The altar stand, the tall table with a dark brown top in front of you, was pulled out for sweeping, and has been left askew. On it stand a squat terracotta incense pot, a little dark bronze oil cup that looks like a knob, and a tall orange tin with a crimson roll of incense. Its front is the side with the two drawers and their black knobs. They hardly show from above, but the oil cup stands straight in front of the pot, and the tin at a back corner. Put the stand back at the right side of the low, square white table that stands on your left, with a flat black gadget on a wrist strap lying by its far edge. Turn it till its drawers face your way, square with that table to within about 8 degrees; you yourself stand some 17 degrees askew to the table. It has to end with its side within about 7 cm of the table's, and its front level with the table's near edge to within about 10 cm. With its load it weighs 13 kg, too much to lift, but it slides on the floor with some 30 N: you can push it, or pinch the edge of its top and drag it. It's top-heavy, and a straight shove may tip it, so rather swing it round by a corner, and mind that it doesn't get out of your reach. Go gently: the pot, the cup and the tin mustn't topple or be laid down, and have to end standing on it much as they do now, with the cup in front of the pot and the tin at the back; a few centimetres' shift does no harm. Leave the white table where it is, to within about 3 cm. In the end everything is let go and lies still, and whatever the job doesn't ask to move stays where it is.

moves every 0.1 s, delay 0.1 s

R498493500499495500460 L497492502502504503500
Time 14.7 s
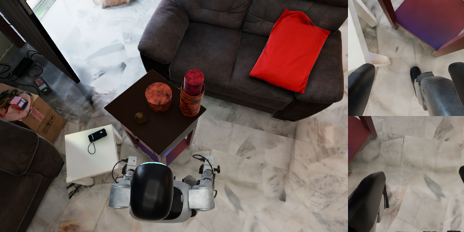C566 R553816313529581551596475485078e533737271 L440823316497583556599509493078e446742272

R496485501499490499460 L493484504505507506500
R491472510500482499460 L491470516510512510500
R487465516500478499460 L491463524512516512500
R484465512498477499468 L490463522512517514500
R482466510498477498486 L491463521513517515500
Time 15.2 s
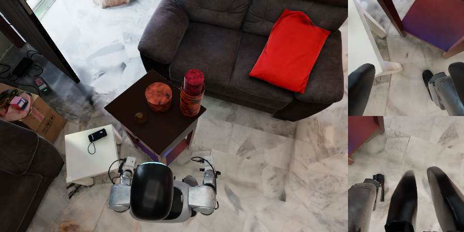C566 R551808312519582554596474506007e535737259 L436814317495578563596522480078e444742261

R480467508498476498500 L492465519513517515500
R478468506498476499500 L491466519512517515500
R476470505497477499500 L493466519512517514500
R474471504497478499500 L493467519512517514500
R473472503497478498500 L494469518513515515500
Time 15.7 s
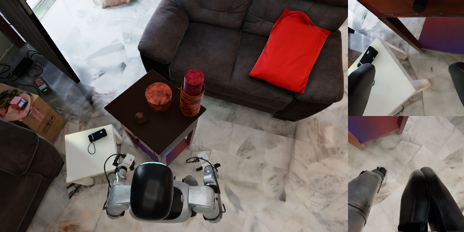C566 R542795315500584554587474541000e541735253 L431801324497565576581546463078e438740256

R472473503497478498500 L494470518513513517500
R471473503497477499500 L495471519513511518500
R470473503498477499500 L495471520513510519500
R469475502498478499500 L495472521513509519500
R467475502497478499500 L496471523514509519500
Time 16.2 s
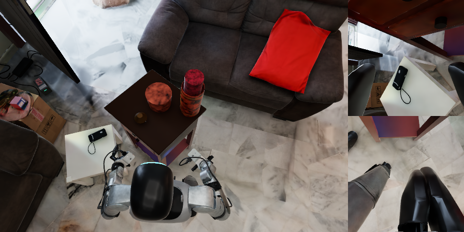C566 R530783316484587547567475570000e547732256 L429790331497551586558571460078e434738256

R467476502497478499500 L496471525514509520500
R468477501497478498500 L496472525514509520500
R467479498498479497500 L496475525513509520500
R466480497500479497500 L497477524512509519500
R477486497500486498500 L498484516508506513500
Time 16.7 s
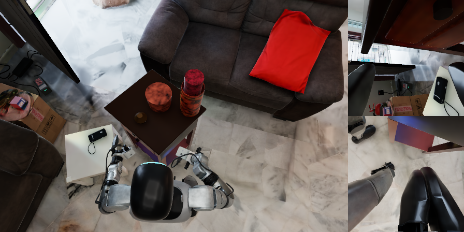C566 R514773317471589535538477590000e550730268 L428779342497533594529591470078e431737261

R477487496501488497500 L499486514508505511500
R472486496502488497500 L498485517509505512500
R468484495503487497500 L498484519509505513500
R467486493502487497500 L498487515507505511500
R466486493502487497500 L498488513506504510500
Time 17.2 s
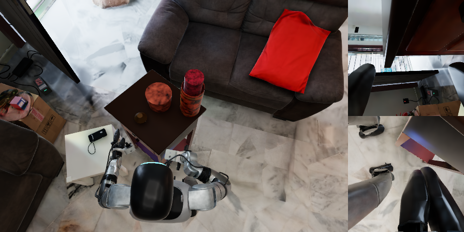C566 R501767315467590530515474595000e547729279 L428774349501522598510597478078e430737267

R464486494502487497500 L498488513507503509500
R463489496502486497500 L499491510505502506500
R463491498502486496500 L497494505503501503500
R466493499501487496500 L498495503
R467499503501488497500 L498494503
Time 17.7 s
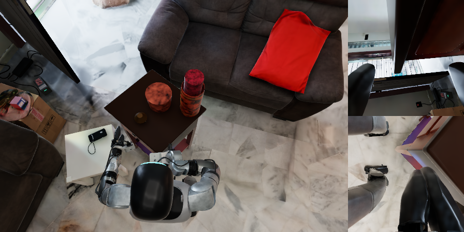C566 R484762313465590525491471595000e536726293 L428772352503517598500598483078e430736270

R470504507501489498500 L498493503
R472505509502489498500 L498493504
R481502509502493499500e485501500 L498494503
R486504508502496500500e489504496 L498496502
R488505510503498501500 L499498501
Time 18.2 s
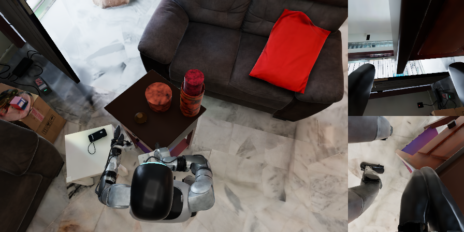C566 R473764314466592518474472592000e526725297 L428771353504516599500599484078e430736270

R489506510503498502500
R490504509502498502500
R491503507
R491501505501499502500
R492500506
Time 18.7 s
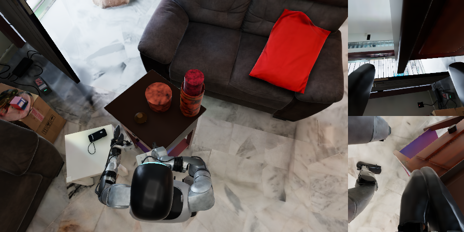C566 R470769315466592518470471591000e523727295 L428771353503516599500599484078e430736270

R492500505501499502500
R492501505
R493500505
R494498504
R495496503
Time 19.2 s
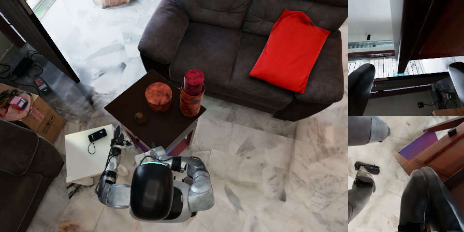C566 R468771316466592518468470590000e522727294 L428770353503516599500599484078e430736271

R496495503
R496495503
R496495503
R497496503
R498497502
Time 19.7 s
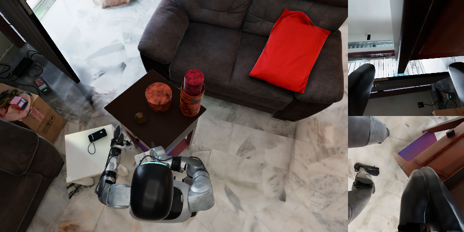C566 R468770317465592518469470590000e522727294 L428770353503516599500599484078e430736271

R499498501
R499498501
hold
hold
hold
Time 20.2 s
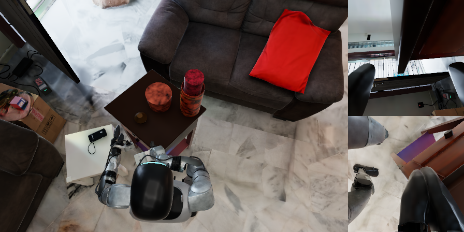C566 R467770317464591519469469590000e522727294 L428770353503516599500599484078e430736271

hold
R503509505 L500500500500500500468
R506518510 L500500500500500500468
R515520517502502498500 L500500501500500500481
R522515521503504496500 L501500502
R526509524504507495500 L502500502
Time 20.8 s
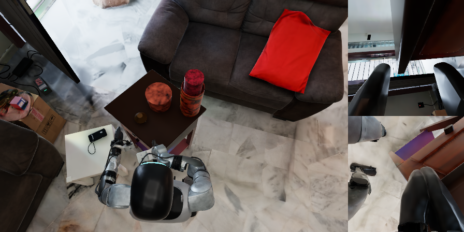C566 R469774321463591519468468589000e523728294 L428770354504515599500599485046e430736271

R532508528506511493500 L502502501
R538507531507514491500 L503502502
R545507535508517490500 L504502503499502500500
R549506534508519491500 L504503503
R553504534509521492500 L504503503
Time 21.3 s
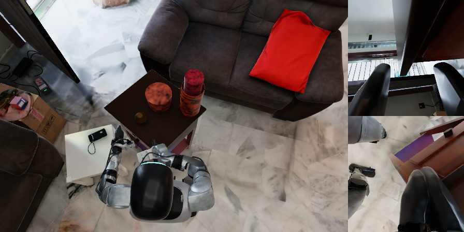C566 R469774321462591518467468589000e524728294 L429769355504515599499599486046e430736272

R558503534509523492500 L504503503499502500500
R560503533508525493500 L505503504
R560502532508525493500 L506503504
R560501531508525493500 L506502505499502500500
R559500531508524494500 L506502505
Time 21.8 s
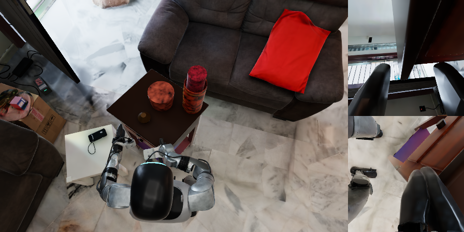C566 R477773323462589524482467593000e530729291 L430769357506515599499599485046e431736274

R558499531508524494500 L507503505499503500500
R555498530508522494500 L507503505
R553498530508521494500 L507503505499503500500
R547498528508519494500 L507503505
R541497526508516494500 L507503506499503500500
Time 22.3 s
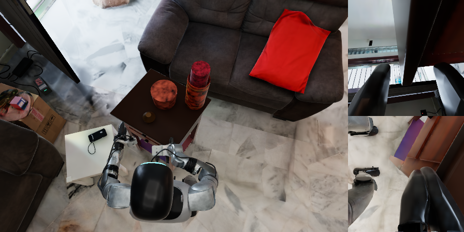C566 R488773326466589530498468595000e535730288 L433769360509515599498599485046e432736277

R526500514505510496500 L507502505
R515502506502506497500 L507503504
R510504503500504497500 L506502503499502499500
R507504498499502498500 L504502502
R504504494499501498500 L503502501
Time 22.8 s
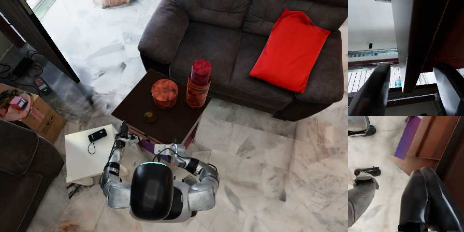C566 R490773327467589531504468595000e537730287 L435769362511515598498599485046e433735280

R501503491499499499500 L501501501
R498503489498498499500 L502501501
R497502490498498499500 L502501500
R498503491498499499500 L502501500
R498502492498498500500 L502501501
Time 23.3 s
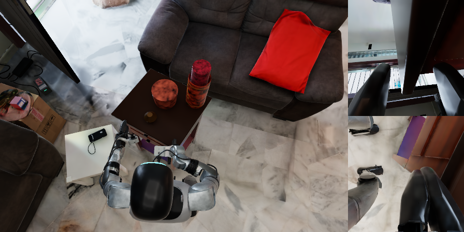C566 R490774324468590530503469595000e537731286 L435770362512515598498599485046e433735281

R498502492
R497502492
R498503492498498500500
R499502494
R501502496
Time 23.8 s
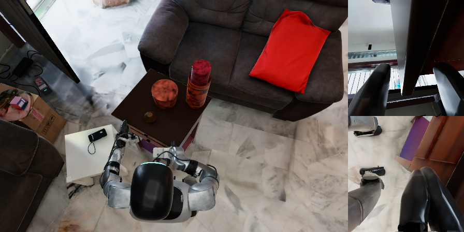C566 R489774322466590528501471596000e536731286 L435770363512516598498599485046e433735281

R502503496
R502503497
R501503497
R501502498
R501502498
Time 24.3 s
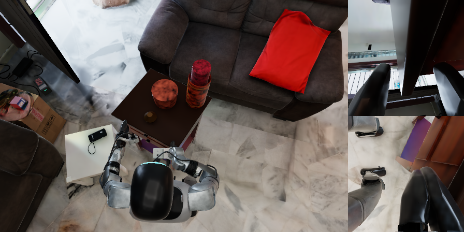C566 R488774321466590527500471596000e537731286 L436770363512516598498599484046e433735281

hold
hold
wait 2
L502500503500500501490
L504500505500500501490
L504501505500500501494
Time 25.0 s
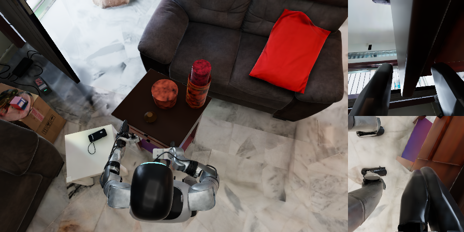C566 R488774321466590527500472596000e537731286 L436770363513515598498599485039e433735282

L502502505
L502503505
L503503504
L503503503
L501502501
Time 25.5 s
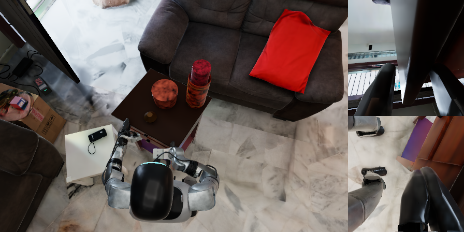C566 R488774321466590527500472596000e537731286 L438770366512515598498599485036e435735285

hold
hold
hold
hold
L500500500500499500464
L500500500500499500464
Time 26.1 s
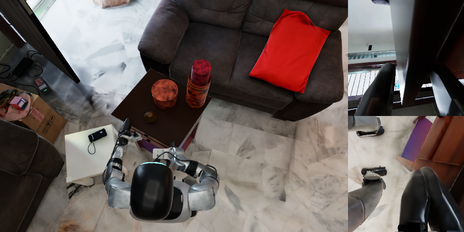C566 R488774321466590527500472596000e537731286 L438771366512516598498599484030e436734286

L500498501501500499475
L500498501501500499475
L500498500501500499475
L500498500
L501498501
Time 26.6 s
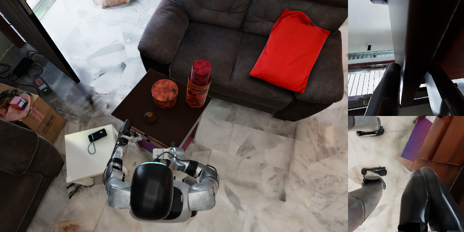C566 R488774321466590527500472596000e537731286 L438771366512516598497599484025e436734286

L495504497499499501490
L490509493497498501490
L486514490495497502490
L481518486494496503490
L477522483492495504490
L475524481491494505490
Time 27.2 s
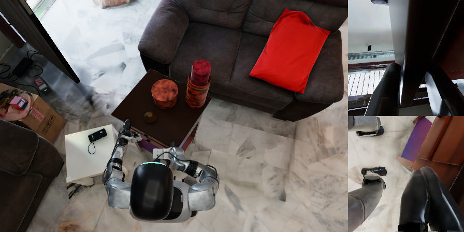C566 R488774321466590527500472596000e537731286 L438771365512516598498599484025e436735285

R501500500 L474524480491493505490
L472525478490492505490
R501499500500501500500 L472524475491492505490
R502499499 L473524473491491504490
R504499499500502500500 L473523470491490504490
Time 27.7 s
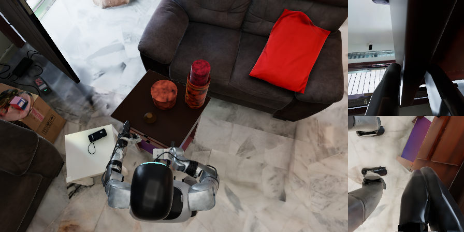C566 R488774321466590527501472596000e537731285 L437771363512515598498599485024e435735282

R504499499500502501500 L473523468490489504490
R505499500500503501500 L474523466490488504490
R505499500500503501500 L475523466490488503490
R505499500 L476523466490488503490
R505499500501503500500 L478523465490488503490
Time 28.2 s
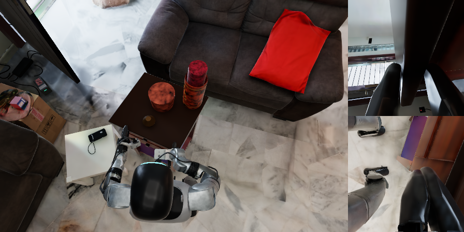C566 R490775319466590527504473596000e538731284 L436771356505515599499599485024e434738273

R505498501501503500500 L479522465490488503490
R505498501501503501500 L480522464490489502490
R505498500 L481522464490489502490
R505499500500503501500 L483522464491489502490
R504498500 L484522465491489503490
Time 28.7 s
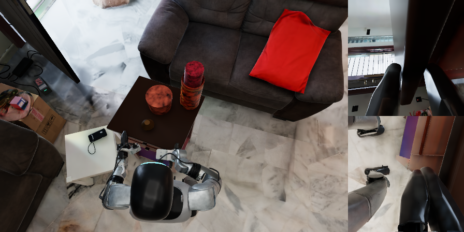C566 R493775319467590528507473596000e539732282 L435771348497515599501599485024e434739264

R504499500500503500500 L485522466490490503490
R503499500 L486522471490492502490
R503499501 L486522473490493502490
R504499502502502501500 L486523474490493502490
R504499503 L487520478491494502490
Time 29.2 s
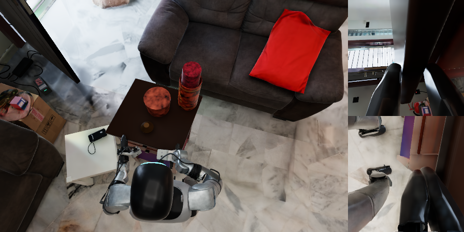C566 R494775318467590527510474596000e540732281 L434771343491515598502599485024e435739259

R503498504 L488519482492495502490
R502498504 L488517485492496502490
R502498504 L489516486493496502490
R502498504 L490514488493496502490
R502498504 L490513489494496502490
R502498504 L490513489494496502490
R502498504 L490514489494496502490
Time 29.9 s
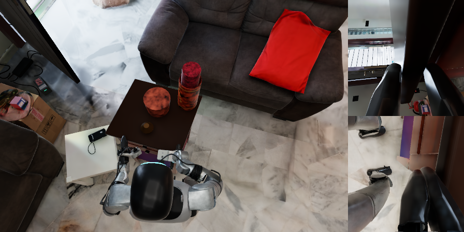C566 R494775318467590528511474596000e540732280 L434771343491515598503599485024e435739259

R502499503 L490514489494496502490
R502499503 L490514489494496502490
R502499503 L490514489494496502490
R502499503 L490514489494496502490
R502499503 L490514489493496502490
R502499503 L490514489494496502490
R502499503 L490514489494496502490
R502499503 L495505497497498501518
R502499503 L500495504501500501518
R502500503 L496497504500503501515
R502500503 L495499505500506500500
R502499503 L485503505498509500500
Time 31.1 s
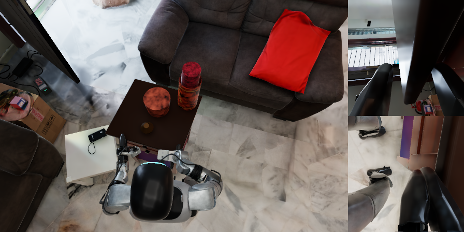C566 R494774318466590528511474596000e540732280 L433769344492514599500599486041e434739260

R502499503 L480506505497509499500
R502500503 L483506503497506499500
R502499503 L486506502498505498500
R502499503 L486506502498505499500
R502499503 L485506502498505500500
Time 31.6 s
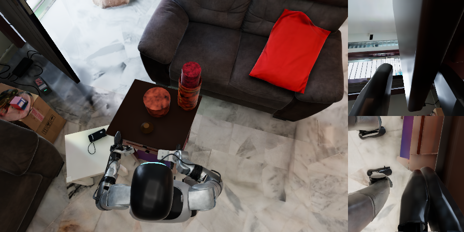C566 R494774318466590528511474596000e540732280 L428769347505514599499599486042e428736264

R502500503 L488506500498503499500
R502499503 L489506499498502499500
R502499503 L490506499497502500500
R502500503 L490506499497502500500
R502500503 L490506499497502500500
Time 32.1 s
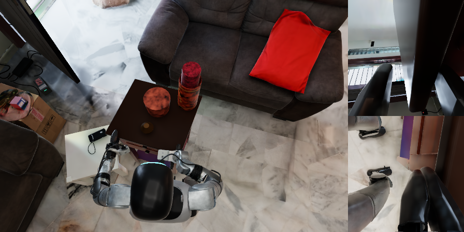C566 R494774318466590528511474596000e540732280 L424769349511513598498599487042e426734269

R502499503 L490506499497502500500
R502499503 L492506498
R502500503 L494506497
R502500503 L496505497
R502500503 L496504497
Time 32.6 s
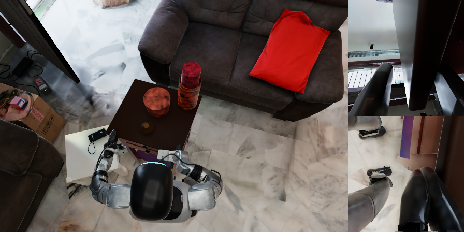C566 R494774318466590528511474596000e540732280 L422769349514514598499599486042e425732272

R502499503 L496504498
R502500503 L496504498
R502500503 L496504498
R502500503 L498503498
R502499503 L498502499
R502499503
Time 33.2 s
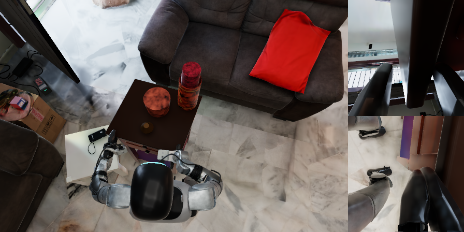C566 R494774318466590528511474596000e540732280 L422770349514515598498599485042e425732272

R502499503
R502500503
R502499503
R505500500 L501499500501500500460
R507501496501502500500 L501499500501500500460
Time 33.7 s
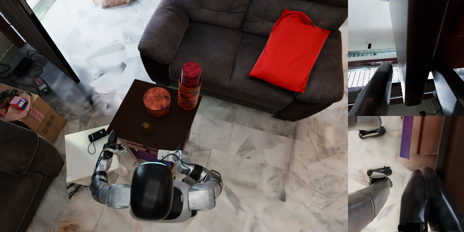C566 R494774318466590528511474596000e541732280 L421771349513516598498599484034e425732272

R510502495 L501498501501500500473
R512503495 L501498501501500499475
R509499504502501499500 L495503496499499501475
R507495512505502498500 L489509492497497502475
R508491520508504498500 L483514486495496504490
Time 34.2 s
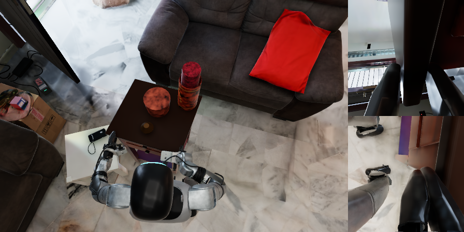C566 R498775317467589530512472595000e543732277 L421771349513517598497599484025e425732272

R511488527512505497500 L476518481492494505490
R513485532514505497500 L473520478491494506490
R514482537517506496500 L468523475489492507490
R515480540518506496500 L467525472488491507490
R515479542518506496500 L465525471488490508490
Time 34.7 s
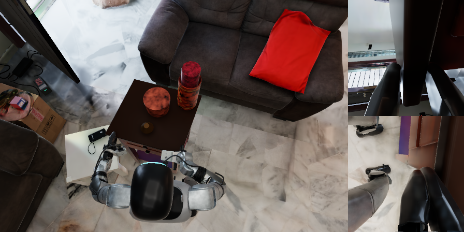C566 R498774317467590530513472595000e544732278 L421771347514515598498599485025e425732272

R514480542517504496500 L466525469488488508490
R500500500500500500500 L500500500500500500490
R500500500500500500500 L500500500500500500490
R497500495 L493489509503499502490
R497500495 L494491508503499501490
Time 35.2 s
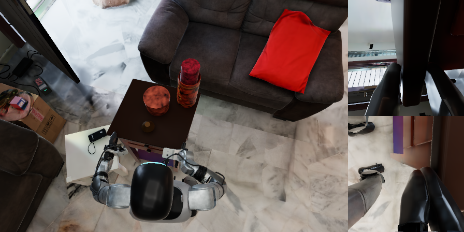C566 R501774321470589535515468593000e544731278 L422771348514514598499599486024e425733272

R498500496 L494492507503499501490e499498505
R497501496 L495491507503498501490
R497502495 L495491507503498501490
R498502495 L495491507503498501490
R498505495497498500500 L493496503500498502490
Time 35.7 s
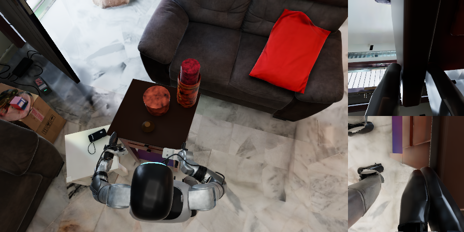C566 R501773321470588536515467593000e544731278 L422771348515514598499599486024e425733272

R498509494495498501500 L492501499497498504490
R499508494495498501500 L489505495496497504490
R499505496497499501500 L487509492495497504490
R499502497 L485512488494496503490
R499502497 L484515485493496504490
